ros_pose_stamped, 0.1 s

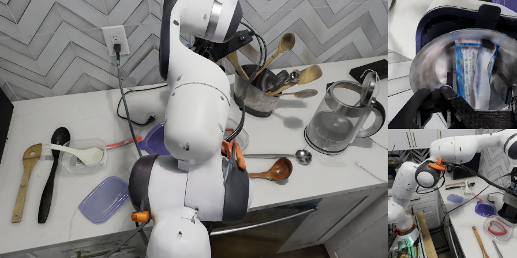R 707 -289 270, 27 11 -96, -39 92 0, 56. Camera -1 -39 865, 59 -20 -78, -31 -95 0
pose: {position: {x: 0.7071, y: -0.2889, z: 0.2702}, orientation: {x: -0.195, y: 0.970, z: 0.027, w: 0.143}}
gripper: {position: 0.0560}

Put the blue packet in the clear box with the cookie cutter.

pose: {position: {x: 0.7093, y: -0.2898, z: 0.2694}, orientation: {x: -0.195, y: 0.970, z: 0.027, w: 0.144}}
